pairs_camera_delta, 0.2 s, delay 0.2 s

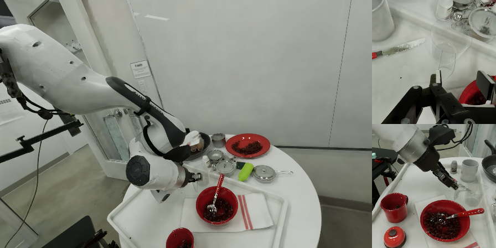R 31 234 638, 43 37 82, 90 -20 -38, 49. Camera 594, -24 -89 -39

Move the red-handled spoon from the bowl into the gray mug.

position x=+24 y=-20 z=-4 rotation rx=-29.2 ry=-21.6 rz=-26.6 grip=-7
